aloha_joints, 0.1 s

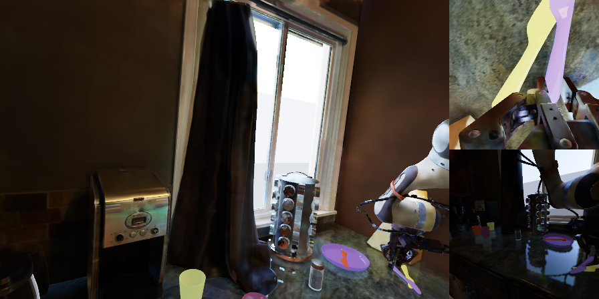R joints -50 34 -1 -111 5 152 -19, 413 -496 14, 9 -7 -99, 59 81 0, 23. Camera 52 587 523, 86 -51 -9, -50 -86 8
[-0.869, 0.594, -0.009, -1.940, 0.091, 2.649, -0.330, 0.26]

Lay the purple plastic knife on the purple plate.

[-0.868, 0.588, -0.009, -1.949, 0.091, 2.651, -0.330, 0.00]
